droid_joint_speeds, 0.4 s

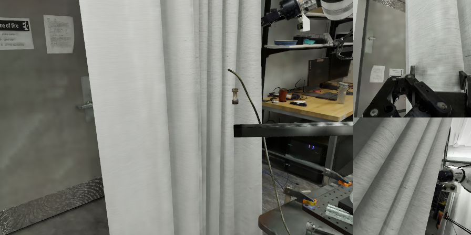R joints 39 -53 -31 -149 15 155 -46, 480 86 575, 66 58 -48, -66 75 -1, 66. Camera -302 865 548, 83 -47 -30, -50 -87 0

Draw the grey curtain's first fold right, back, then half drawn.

[-0.13, 0.06, 0.11, -0.03, -0.01, 0.11, 0.13, 0.75]
